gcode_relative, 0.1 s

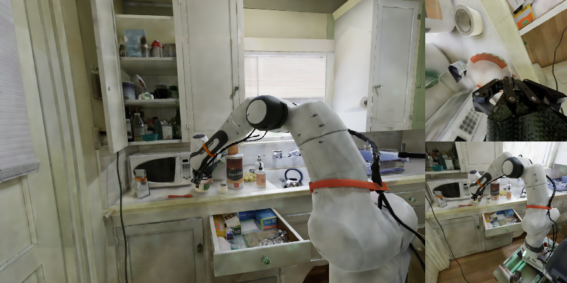R 737 46 75, 36 -9 -93, -52 81 -28, 9. Camera -92 417 440, 86 -51 -10, -51 -86 -4

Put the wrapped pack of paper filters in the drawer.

G91 G1 X-2.5 Y-0.9 Z0.3 A0.0 B0.0 C0.0 S0.4
